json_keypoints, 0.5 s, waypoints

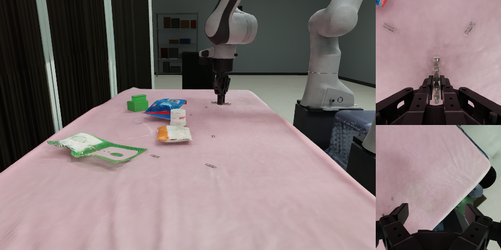R 378 -432 330, 1 -1 -100, -73 -68 0, 85. L 420 -113 54, 1 0 -100, -39 -92 0, 12. Camera 470 911 266, 7 -95 -30, -100 -8 0
{"right": {"points": [377.1, -431.6, 450.0, 416.1, -396.4, 330.0, 339.5, -468.2, 330.0]}, "left": {"points": [418.2, -113.5, 173.9, 413.4, -128.0, 53.8, 425.9, -98.9, 54.0]}}

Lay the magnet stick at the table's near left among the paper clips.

{"right": {"points": [377.1, -431.5, 450.0, 416.1, -396.6, 330.0, 339.5, -468.3, 330.0]}, "left": {"points": [442.5, -190.0, 176.2, 440.4, -200.3, 56.3, 443.9, -180.5, 56.2]}}
